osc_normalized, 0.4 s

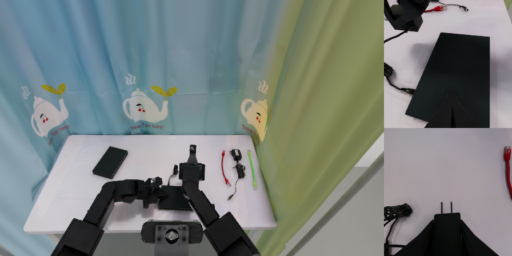R 540 -47 75, 64 -5 -76, -6 -100 2, 30. L 439 62 36, 20 -82 -54, -98 -19 -8, 0. Camera -51 -20 901, 72 -2 -70, 0 -100 3

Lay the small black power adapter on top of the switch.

[-0.274, 0.056, -0.028, 0.014, 0.001, -0.194, 1.00, 0.002, 0.000, -0.001, 0.000, 0.000, 0.000, 1.00]
